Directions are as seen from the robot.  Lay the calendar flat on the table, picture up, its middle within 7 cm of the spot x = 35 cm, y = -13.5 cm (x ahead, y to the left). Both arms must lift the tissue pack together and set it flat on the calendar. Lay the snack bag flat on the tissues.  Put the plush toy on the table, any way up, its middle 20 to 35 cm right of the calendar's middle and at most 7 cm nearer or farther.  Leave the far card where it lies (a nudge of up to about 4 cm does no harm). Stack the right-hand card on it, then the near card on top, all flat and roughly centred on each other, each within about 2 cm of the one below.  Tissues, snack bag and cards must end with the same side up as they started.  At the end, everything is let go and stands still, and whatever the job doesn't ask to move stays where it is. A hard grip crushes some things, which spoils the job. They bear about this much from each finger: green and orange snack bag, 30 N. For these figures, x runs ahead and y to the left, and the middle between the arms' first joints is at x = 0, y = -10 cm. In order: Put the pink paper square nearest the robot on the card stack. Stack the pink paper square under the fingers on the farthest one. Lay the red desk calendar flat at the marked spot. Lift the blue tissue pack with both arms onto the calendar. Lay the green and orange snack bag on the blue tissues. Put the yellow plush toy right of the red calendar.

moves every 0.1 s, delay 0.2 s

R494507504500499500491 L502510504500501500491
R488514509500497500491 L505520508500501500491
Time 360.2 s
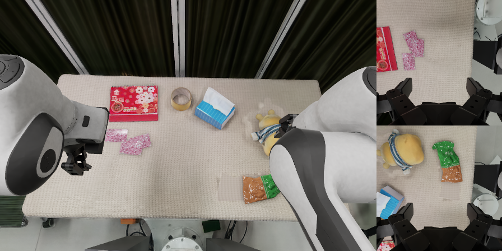C567 R570639286501600502497502400085e567556166 L447641287500600501497501400085e441557169

R476527517500495500492 L509540516500502500492
R465540523499492500500 L514557522498503500500
R457551528497491501500 L518571526497504500500
R452556530496491501500 L521577528496504500500
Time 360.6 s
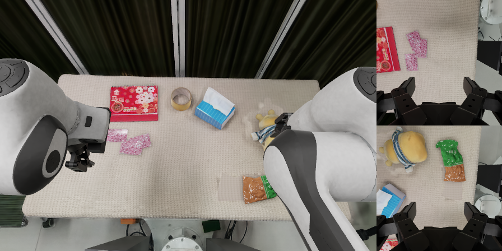C567 R567641288501600504500504400076e567555168 L448645290500600504496504400076e441555172

R452558532496492501500 L522579529496504500500
R452557533496492502500 L522578529496504500500
R452555533496492502500 L522577529496503499500
R451552534497493502500 L522576530496503499500
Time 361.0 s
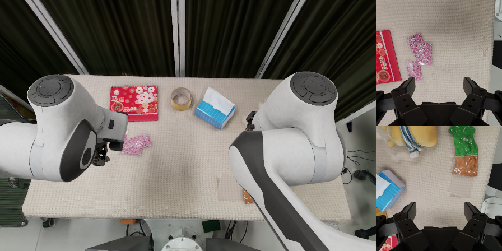C567 R555655296502600504511503401076e567550183 L452665298500600504492503400076e442550190

R451552535497493502500 L521574530497503499500
R450552535497493502500 L520573530497503500500
R451552535497493501500 L517569525497502500500
R453552535497493501500 L514564521497502500500
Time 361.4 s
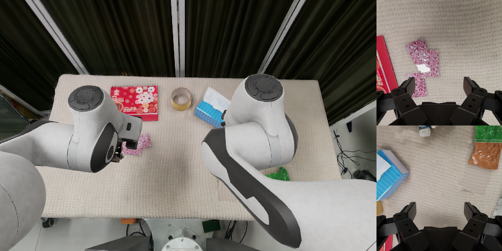C567 R544668304501600503520503402076e565548201 L456683305500600503488503401076e444548212

R461545530497494500500 L510556515
R469538526498495500500 L507549511
R482525519499497499500 L505533507
R491513512 L504519505
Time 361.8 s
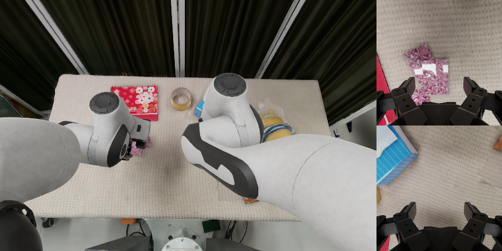C567 R529683313499600500529501404076e560551222 L460703311501600500486501401076e446554236

R497505507 L503509504
R499501504 L503503503
R500501502 L502502502
L502503501
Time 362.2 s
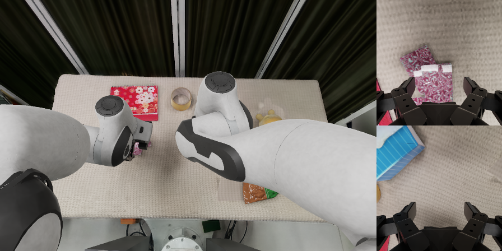C567 R525688317499600499531500405076e559553230 L460709312501600500486500401076e447557243

R499502500 L502503500
R499502500 L501503500
R499502500 L501503500
R499502500 L500503500
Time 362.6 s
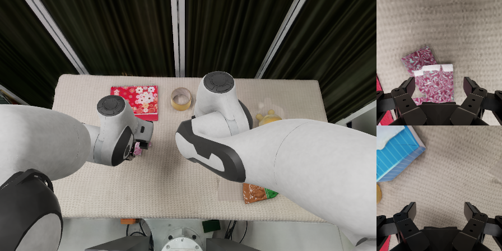C567 R526688317500600500531500405076e559553230 L461709312501600500486500401076e447557243

R500502500 L500503501
L500502501
hold
hold
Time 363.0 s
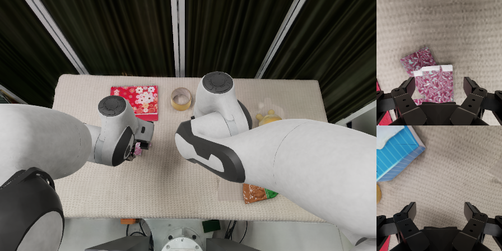C567 R525688317500600500531500405076e559554230 L461710312500600500486500401076e447558243

hold
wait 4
L499501501500498500500
L500502503500496500500
L500504504500494500500
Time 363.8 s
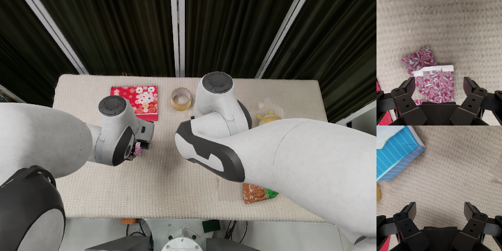C567 R525688317500600500531500405076e559554230 L461710312500600500486500401076e447558244

L501505505500494500500
L501507504500496500500
L502507503
L501507502
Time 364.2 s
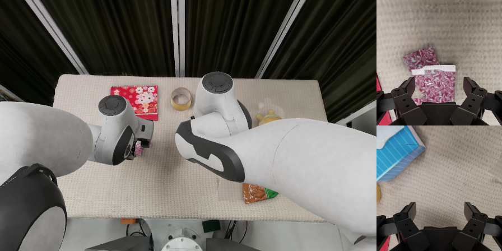C567 R525688317500600500531500405076e559554230 L461710313500600500491500400076e448558245

L501507502
L501506501
L500506501
L500506501
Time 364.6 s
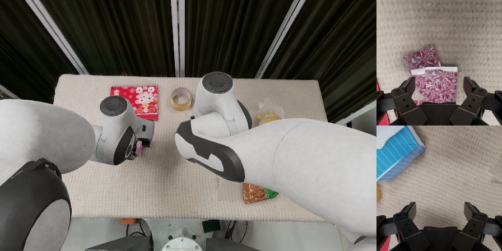C567 R525688317500600500531500405076e559554230 L461712314500600500492500400076e448559246

L500506501
L501506501
L501507501
L501507501
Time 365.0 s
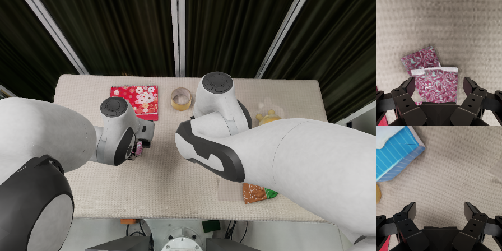C567 R525688317500600500531500405076e559554230 L461714314500600500493500400076e448560248

L501507501
L500506501
L500506502
L500506502
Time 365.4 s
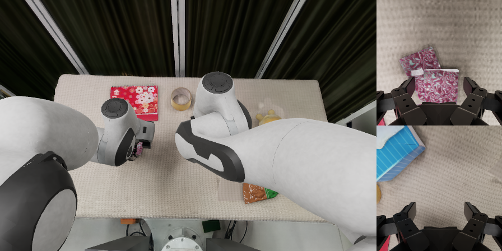C567 R525688317500600500531500405076e559554230 L461715313500600500493500400076e448561249

L500506502
L500506501
L501506501
L501506501
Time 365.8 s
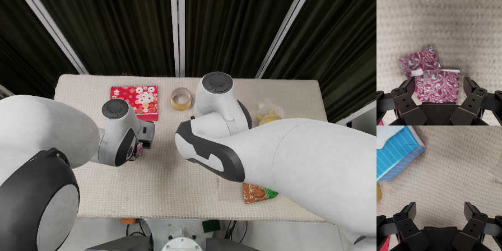C567 R525688317500600500531500405076e559554230 L461717314500600500493500400076e449562250

L501506501
L500507501
L500508500
L500509500
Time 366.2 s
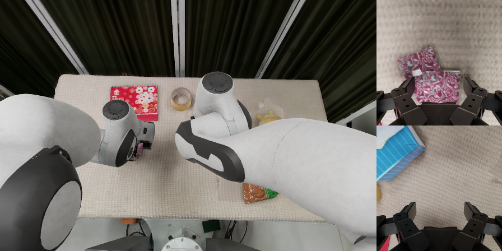C567 R525688317500600500531500405076e559554230 L461718314500600500493500400076e449562251

L500510500
L500511499
L500500500500500500500
hold
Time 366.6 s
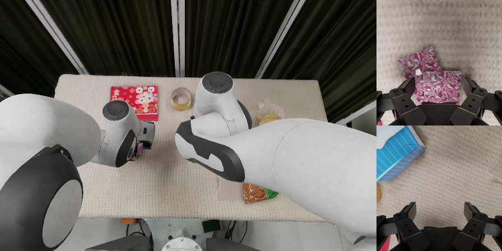C567 R525688317500600500531500405076e559554230 L461718314500600501493501400076e449563251

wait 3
L500497498
L500494495
L500494495
L500494495
L499495495
L499495494
L499495494500500500460
L499495494500500500460
L500496496500500500462
L500499495499500500478
L500502497499500500481
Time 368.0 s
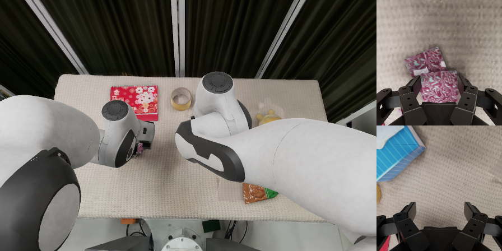C567 R525688317500600500531500405076e559554230 L461716314500600502493502400057e449562250

L500502499499500500481
L500501501499500500481
hold
hold
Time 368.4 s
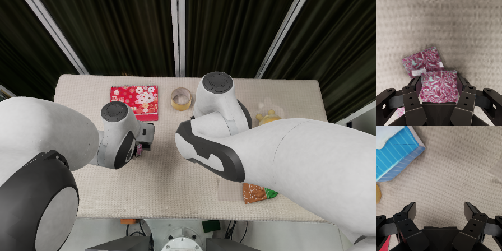C567 R525688317500600500531500405076e559554230 L461716313500600501492501400055e449561249

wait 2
L497493501
L493486502
R490503500 L474486504
R480505501 L456486506
R461511501 L438489508
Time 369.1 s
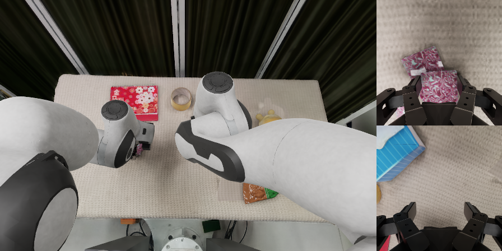C567 R525688317500600500531500405076e558554231 L460716312500600500493500400055e448561249

R444515502 L427493508501499499490
R432519502 L425495507
R426521503 L427496507
R426522505499500500500 L430496509
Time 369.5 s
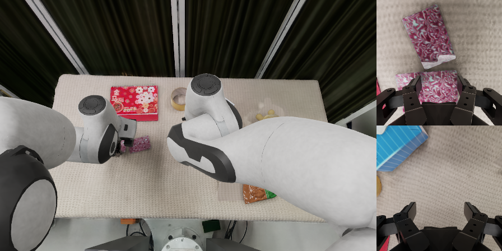C567 R516690317500600500531500405076e556555233 L443714314499600500493500400055e442560248

R427522506 L432497511
R428522507 L433499512501499499490
R428522507 L432501512
R429523506 L432504513
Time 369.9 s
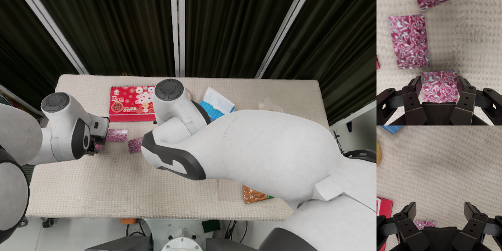C567 R495696317500600500532500405076e549561241 L420712315499600500494500400055e434560247

R430524505499500499500 L431506513
R439527504 L440507513
R448530504 L449507513
R465532505 L470507511
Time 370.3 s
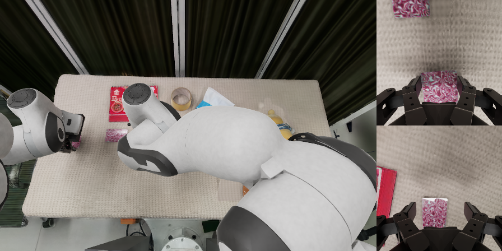C567 R475703317499600501532501405076e540569249 L400711317499600500495499400055e427561248

R479533505 L486506510
R490522505 L497505508
R494511505 L500504507
R495502504 L500503506
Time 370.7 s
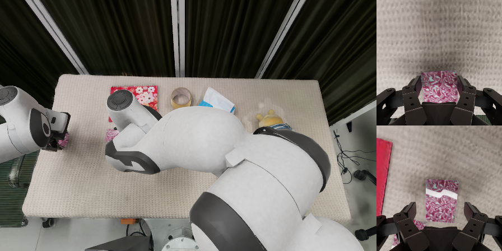C567 R464713317499600499533500406076e533578254 L389712318499600499495499400055e423564249

R495496503 L500503506
R495495502 L500503506
R496496501 L500503504
R497497500 L500502503
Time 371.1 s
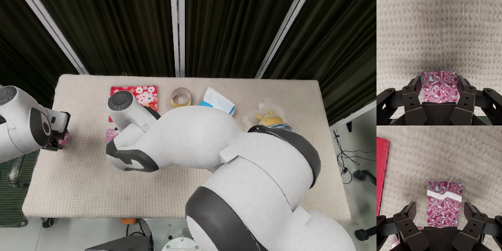C567 R464715318499600499532499405076e531580256 L390712319500600500495500400055e423564250

R499498499
R500499499
R502499499
R502499499
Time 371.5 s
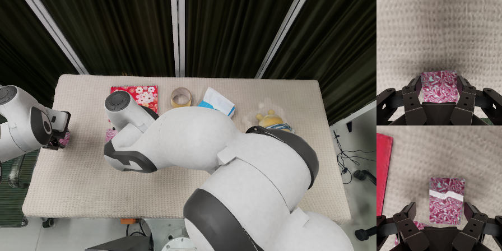C567 R462714319499600500532500405076e531580255 L390713320500600500495500400055e422565251

R502499500
hold
hold
hold
